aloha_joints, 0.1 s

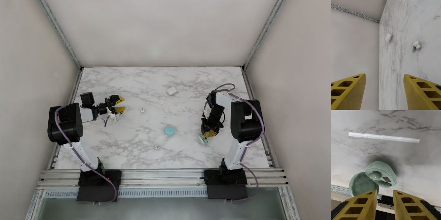R joints 8 106 65 -74 -14 0, 209 -238 47, -44 18 -88, 1 -98 -20, 23. L joints 13 106 43 19 71 115, 376 217 105, 42 -88 -21, -36 6 -93, 52. Camera -167 -6 951, 51 -1 -86, -1 -100 1
[0.225, 1.847, 0.746, 0.337, 1.244, 2.013, 0.55, 0.141, 1.853, 1.127, -1.285, -0.236, -0.002, 0.25]

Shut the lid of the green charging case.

[0.225, 1.847, 0.746, 0.337, 1.244, 2.013, 0.54, 0.109, 1.760, 1.160, -1.396, -0.258, -0.128, 0.30]
